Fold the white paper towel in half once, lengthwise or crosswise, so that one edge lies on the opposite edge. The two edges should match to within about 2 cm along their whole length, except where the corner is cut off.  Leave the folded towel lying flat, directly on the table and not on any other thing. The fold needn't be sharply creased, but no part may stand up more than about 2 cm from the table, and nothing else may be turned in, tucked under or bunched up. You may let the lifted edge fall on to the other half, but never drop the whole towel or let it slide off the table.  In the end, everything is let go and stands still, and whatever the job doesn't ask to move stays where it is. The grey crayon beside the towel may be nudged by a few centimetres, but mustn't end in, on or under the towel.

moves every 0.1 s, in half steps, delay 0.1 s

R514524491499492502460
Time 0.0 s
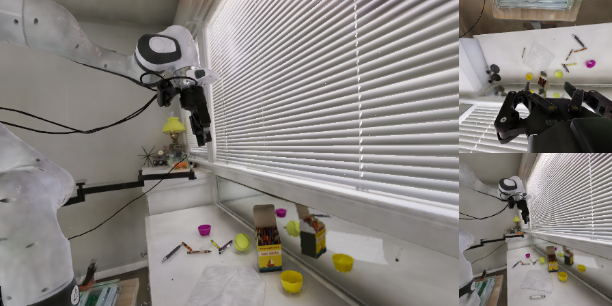C503 R486506411517598492468513594088e373444352

R530548479500484503460
R545568471499476504460
R539556474499480504460
R540560472499478504460
R543562474499474502467
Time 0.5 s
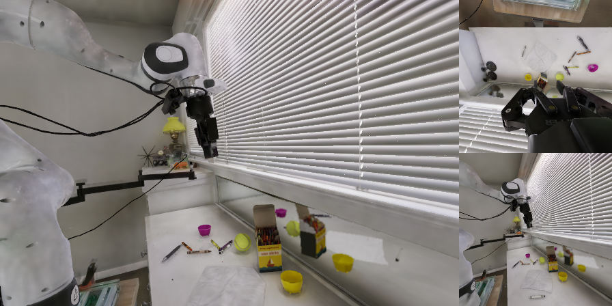C503 R490515408515599494460512591050e376443352

R547570470499472502477
R535554476499478502487
R535558476499478502500
R538562478499474502500
R543574474498470503500
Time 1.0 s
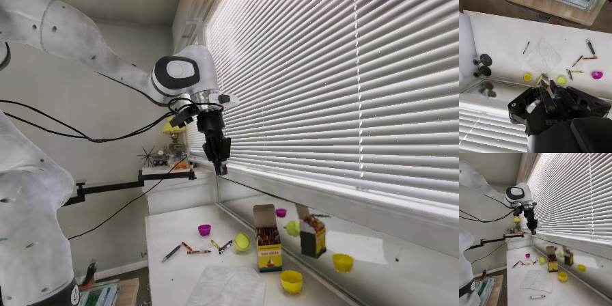C503 R497527403513599496448510585021e383441353

R532558479498476503500
R534562480498476503500
R536566481499474502500
R538576478499472502500
R530560482499478502500
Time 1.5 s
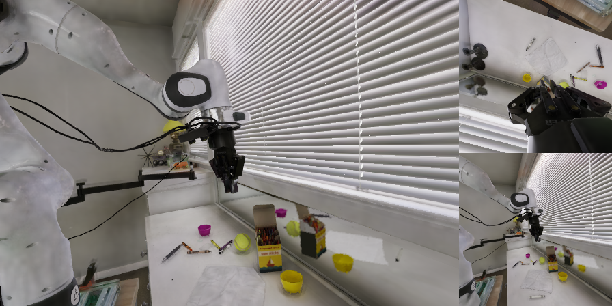C503 R503539399511599497436509576021e391440354

R530564482499476502500
R532568483499474502500
R534578480498470503500
R526562484499478502500
R528568485499478502500
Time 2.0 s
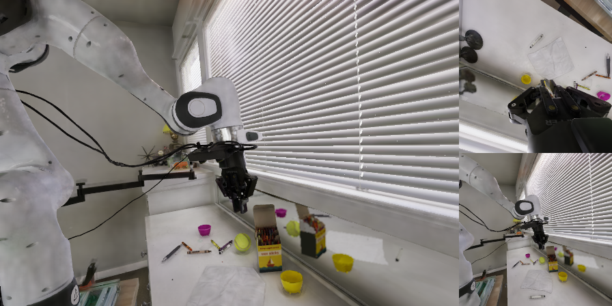C503 R507551396509600499427507567021e399439356

R529572487499474502500
R531582485498470503500
R524564488499478502500
R523570489499478502500
R524574490499474502500
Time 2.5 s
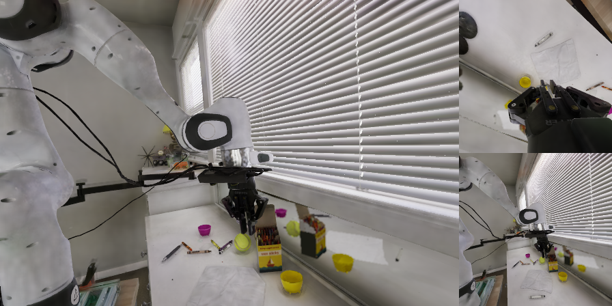C503 R511566393506600499417505556021e412440359

R524582490499472504500
R520564492500478503500
R521570495500478503500
R524574498500476503500
R524578498502474504500
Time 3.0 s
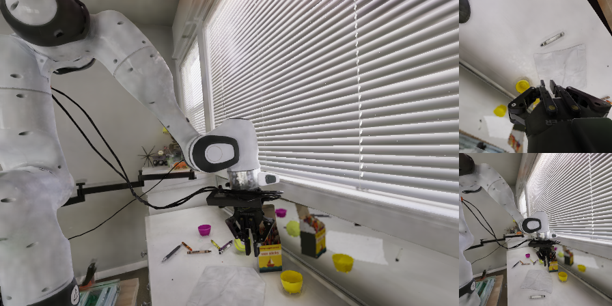C503 R513580391504600499410504543021e423442363

R526564499502480504500
R526560499502482504500
R524550500502484501500
R523544499502486501500
R520538500503488500500
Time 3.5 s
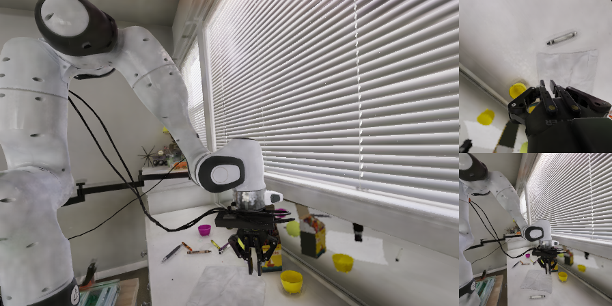C503 R514591390501600499405501533021e432445366

R520532500503490500500
R520526500503492500500
R519520501503492500500
R518518503503492500500
R518518503503494500500
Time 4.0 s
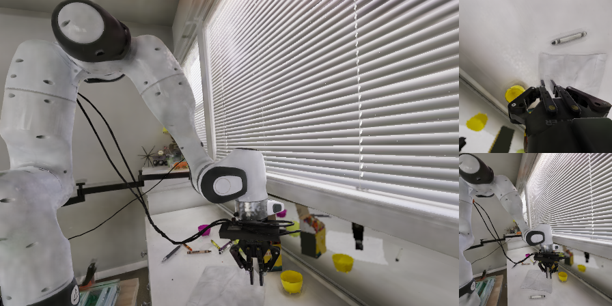C503 R514598390500600499404501526021e438448368

R518518503503494500500
R518514503
R516508504
R516502504
R516498504
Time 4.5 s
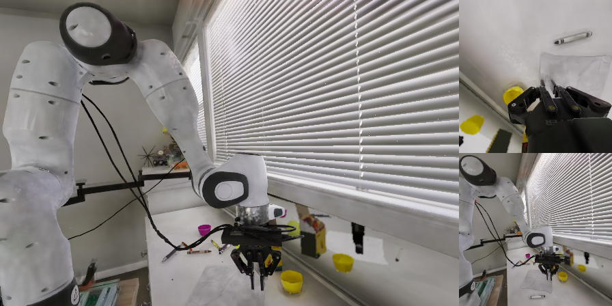C503 R514601390500600498403500524021e440450368

R516498504
R515498503
R513500502
R509500501
R504502501
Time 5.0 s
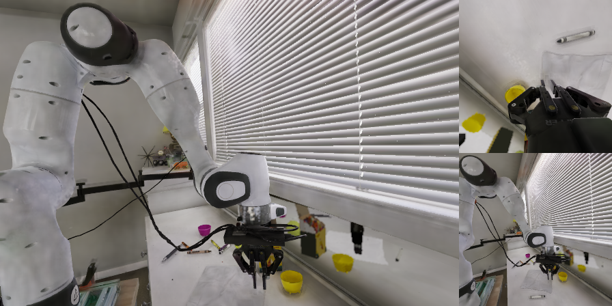C503 R516601390501600500403501523021e441450368

hold
hold
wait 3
R499504502
R500510503500498500500
R500516503
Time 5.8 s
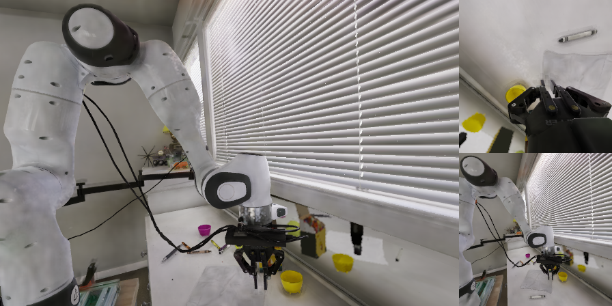C503 R517601390501600500403501523021e442450368

R500520503
R502522504499498502500
R503520502
R505520504
R504520501
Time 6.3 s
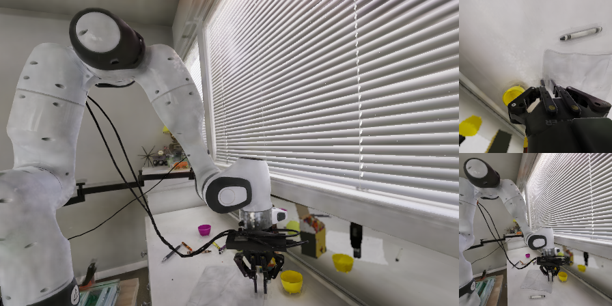C503 R517604391500600500403500522021e444452369

R503520500
R502520501
R502520501
R500500500
hold
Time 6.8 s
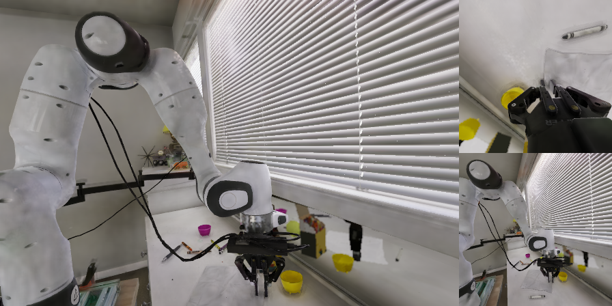C503 R517606391500600500403500522021e446453369

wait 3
R498500499500500500478
R498500499500500500478
R498500499500500500481
R496502499500500500491
R497502498500500500491
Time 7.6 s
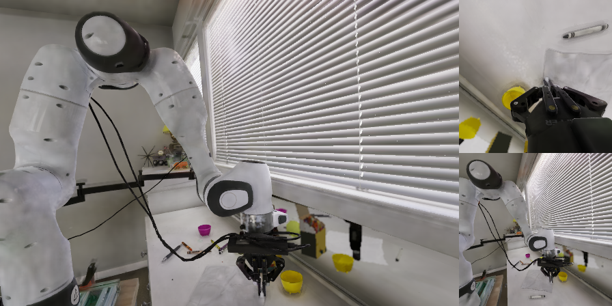C503 R517606391500600500403500522009e446453369

R497502498500500500491
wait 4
R494486498500500497491
R491468499499498494491
R479440502496498482491
R468414504492498470491
R451386509490502456491
R438368514491504451491
R423370518493504448491
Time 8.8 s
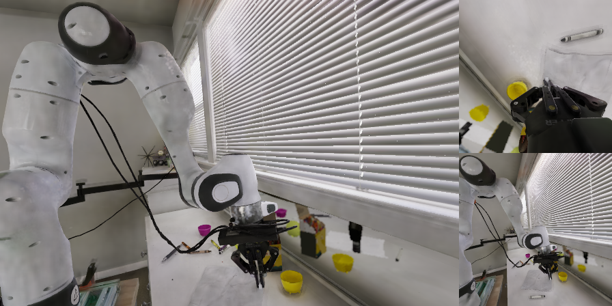C503 R516598391515599495403515519009e437448368

R416376518494506444491e338444420
R433404511497506456491e371460432
R453430503501506468491e404474448
R474450496501508481491
R492464494501508488491
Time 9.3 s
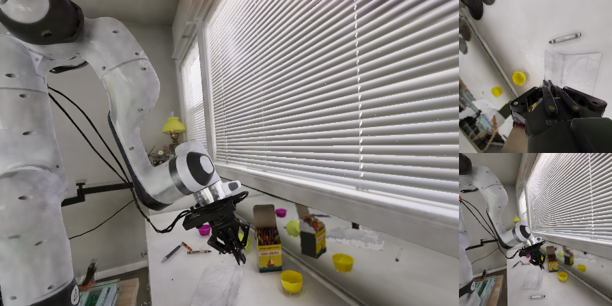C503 R506585395536593492409537517009e420441361

R500474493499506492491
R503480492497506493491
R503482492497506493491
R504482495499504494491
R501486498
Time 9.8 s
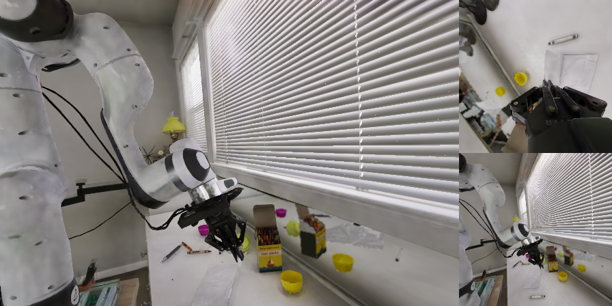C503 R505583394539591492411540519009e417440359

R498492499
R498498499
hold
hold
hold
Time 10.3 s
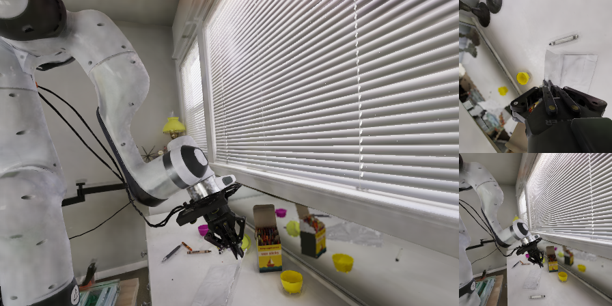C503 R505581394541591491411542520009e414440358

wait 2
R473500507496500485491
R445498515492500470491
R446496513493500473491
R436500518494500464491
R434502516493502458491
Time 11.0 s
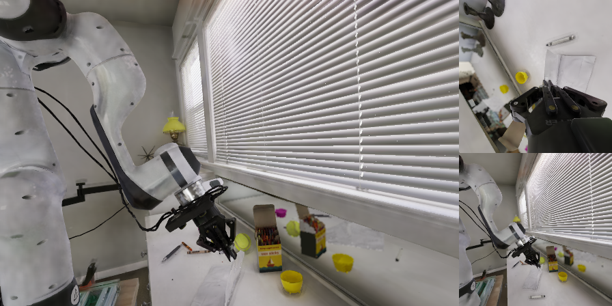C503 R500582394548587489415550518009e413440358

R428516517493500451491
R423528521492500450491
R428542517492500450491
R437552516491500454491
R444562516492498463491
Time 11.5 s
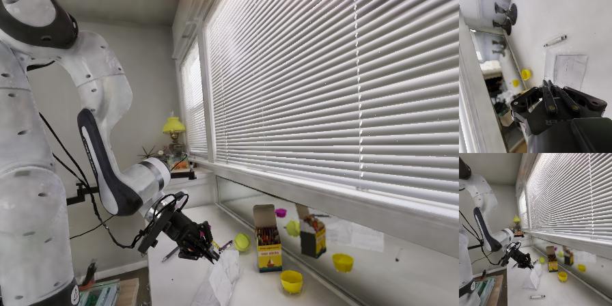C503 R487584397576563483438578514009e409440364

R449570515492500470491
R446570513493502485491
R445566512494504495491
R459552510495506504491
R463542508495506506491
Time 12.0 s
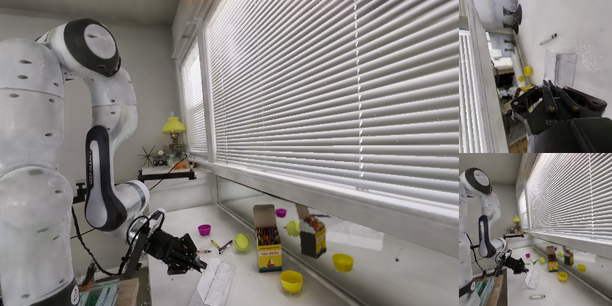C503 R479591399587547484454588511009e417444380

R464536506496506509491
R462532502497506510491
R464528501497506510491
R467530501498506516491
R468534499498506520491
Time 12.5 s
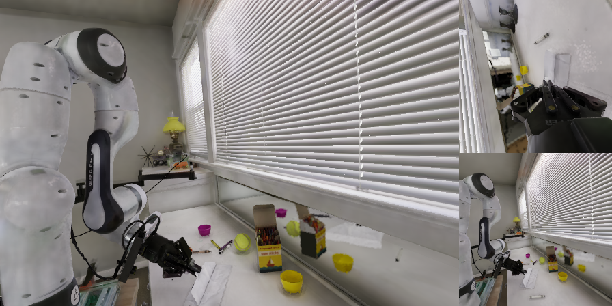C503 R475594401586548485453587511009e419446384

R467536498498506526491
R470534498499506529491
R474532496501508530491
R484522496498506523491
R490514497497504518491
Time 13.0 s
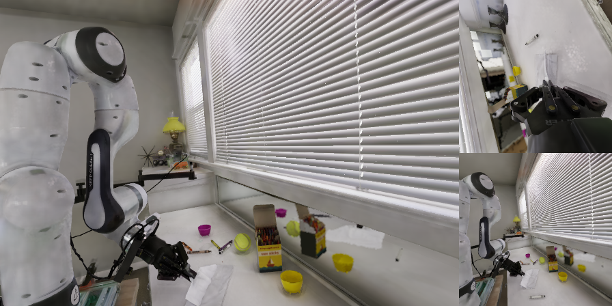C503 R470598402581557485445582514009e419445384

R491510499495502514491
R491510499496502512491
R492510497496502512491
R492510497496502512491
R495508496496502509491
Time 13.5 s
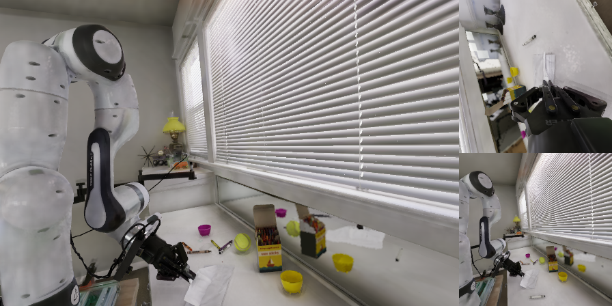C503 R470599402579559485442580514009e419445383

R497504498495502506491
hold
hold
hold
hold
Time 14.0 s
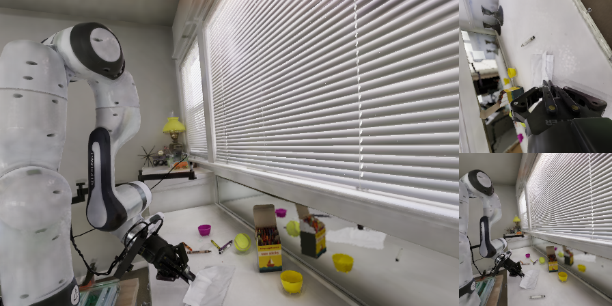C503 R469600401576562483439578513009e419445382

hold
hold
hold
hold
R500500500501500498521
R500500500501500498521
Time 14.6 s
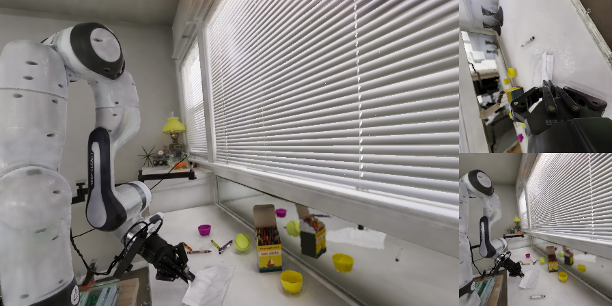C503 R469600401576563483439578513009e419445382

R500500500501500498521
R500500500501500498512
hold
hold
hold
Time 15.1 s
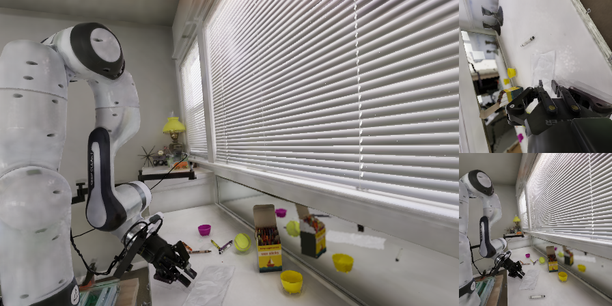C503 R469600402576563483439578513030e419445382

hold
hold
hold
hold
hold
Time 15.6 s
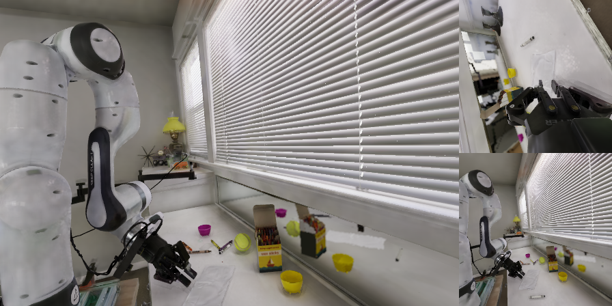C503 R469600402576562483439578514030e418444381

R507464497503500512500
R514428495506500526500
R527394490508500537500
R539366486511498540500
R546354484515496541500
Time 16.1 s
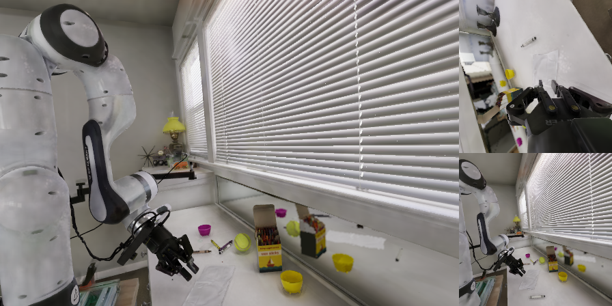C503 R471594402567572481430569516030e412441370

R546358484518494540500
R546366484518492540500
R549372486517490542500e411532350
R535408493514488532500e445528389
R520440500510488520500e468520425
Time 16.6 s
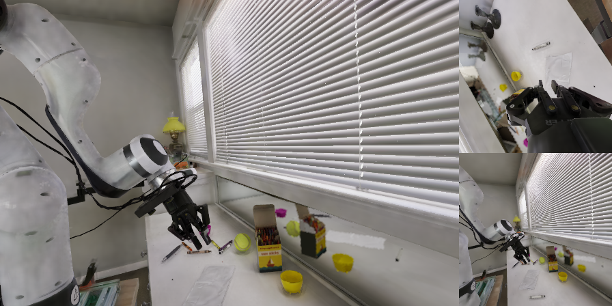C503 R481572398547587486416549522030e391441344

R506468502506490509500
R498488503501494506500
R496496502499496504500
R497496500
R501496498
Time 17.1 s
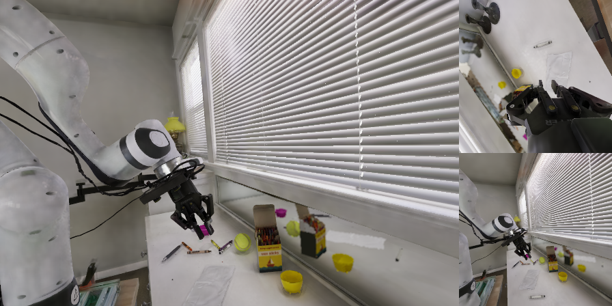C503 R483567399542590490412543521030e388443336

R503494500
R503494500
R504492501
R504494501
R504496501
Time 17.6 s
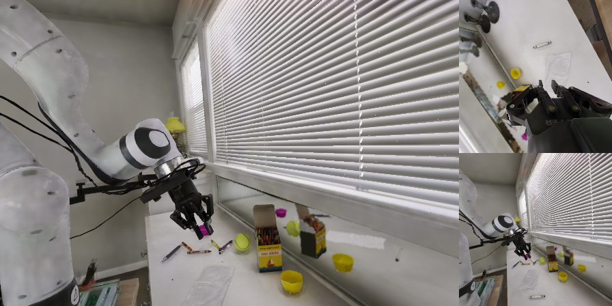C503 R482567398541591491411542520030e388443335

hold
hold
hold
hold
hold
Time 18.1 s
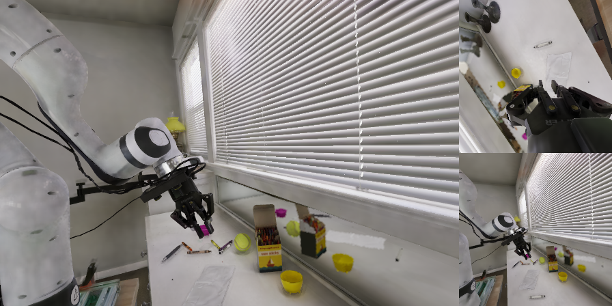C503 R483566398541591491412542520030e387443335

hold
hold
hold
hold
hold
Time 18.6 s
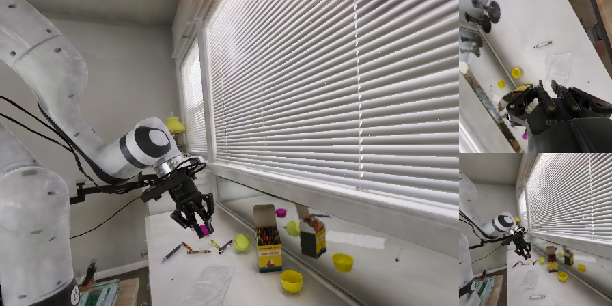C503 R483566398541591491412542520030e387443335

hold
hold
hold
hold
hold
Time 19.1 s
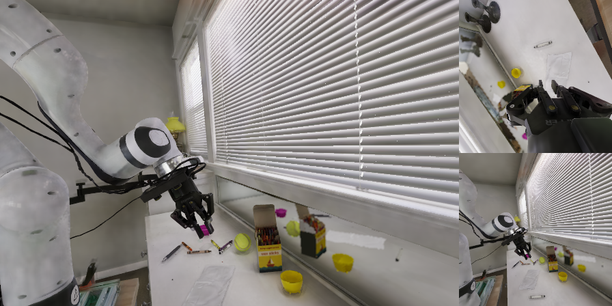C503 R483566398541591491412542520030e387443335

done
